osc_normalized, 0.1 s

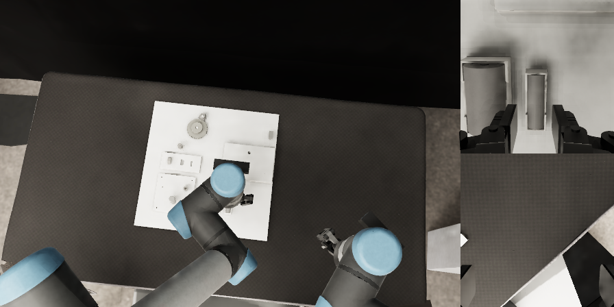R 323 -254 316, -2 -1 -100, -67 -75 2, 85. L 461 14 66, -1 1 -100, 2 -100 -1, 26. Camera 246 -26 1381, 26 4 -97, 13 -99 0

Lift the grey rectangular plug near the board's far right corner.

[0.000, 0.000, 0.000, 0.000, 0.000, 0.000, -1.00, 0.003, 0.001, -0.002, -0.007, 0.002, -0.019, 0.39]
